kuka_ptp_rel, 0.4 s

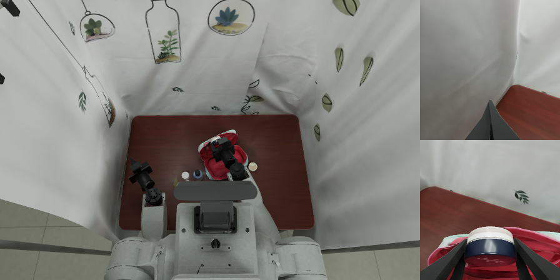R joints 10 -10 21 112 -5 -27 3, 540 -25 150, 86 41 -32, 43 -90 0, 54. L joints -30 1 4 -126 3 11 -32, 430 360 217, 83 56 -7, 56 -83 -4, 0. Camera 5 10 1346, 41 0 -91, -2 -100 -1

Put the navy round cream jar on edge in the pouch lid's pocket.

R: PTP_REL {A1 -0.98, A2 0.31, A3 0.29, A4 -2.00, A5 0.12, A6 -3.12, A7 -0.07}
R: GRIP(40.9)
